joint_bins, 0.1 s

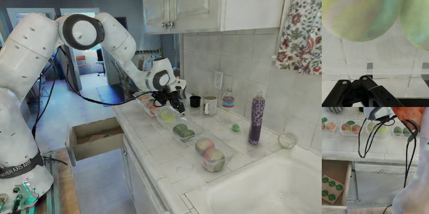R joints 1 40 6 -99 -17 157 28, 743 84 39, 33 -3 -94, 14 99 2, 67. Camera 166 -698 489, 46 80 -38, 85 -52 -6

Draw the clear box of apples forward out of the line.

126 122 131 119 131 126 127 197
